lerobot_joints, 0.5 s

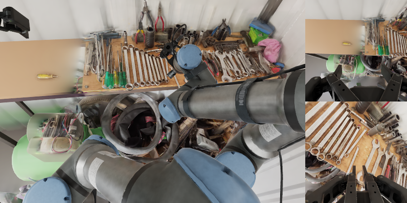R joints -57 -91 -142 -12 64 -9, 500 -224 114, 56 -16 -81, 44 -77 46, 17. L joints -44 -53 -111 -85 70 40, 372 311 428, 49 0 -87, 2 -100 1, 88. Camera -60 34 757, 51 -15 -85, -16 -98 7
{"right_j1.pos": -57.1, "right_j2.pos": -90.8, "right_j3.pos": -142.0, "right_j4.pos": -12.1, "right_j5.pos": 63.7, "right_j6.pos": -9.3, "right_grip.pos": 19, "left_j1.pos": -44.2, "left_j2.pos": -52.8, "left_j3.pos": -110.9, "left_j4.pos": -84.8, "left_j5.pos": 69.6, "left_j6.pos": 39.8, "left_grip.pos": 100}

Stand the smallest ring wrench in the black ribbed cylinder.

{"right_j1.pos": -68.9, "right_j2.pos": -96.5, "right_j3.pos": -147.1, "right_j4.pos": 3.0, "right_j5.pos": 83.1, "right_j6.pos": 11.1, "right_grip.pos": 18, "left_j1.pos": -44.2, "left_j2.pos": -52.8, "left_j3.pos": -110.9, "left_j4.pos": -84.8, "left_j5.pos": 69.6, "left_j6.pos": 39.8, "left_grip.pos": 100}
